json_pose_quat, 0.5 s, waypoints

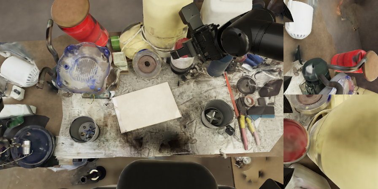R 553 -109 146, 43 25 -87, 50 -86 0, 94. L 369 553 223, 72 -38 -58, -47 -88 0, 94. Camera 145 6 868, 29 6 -95, -1 -100 -7
{"right": {"position": [0.553, -0.109, 0.146], "rotation": [0.065, -0.933, -0.252, -0.249], "gripper": 0.094}, "left": {"position": [0.369, 0.553, 0.223], "rotation": [0.109, 0.862, -0.214, 0.446], "gripper": 0.094}}

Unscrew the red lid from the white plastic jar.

{"right": {"rotation": [0.065, -0.932, -0.252, -0.251], "gripper": 0.033}}
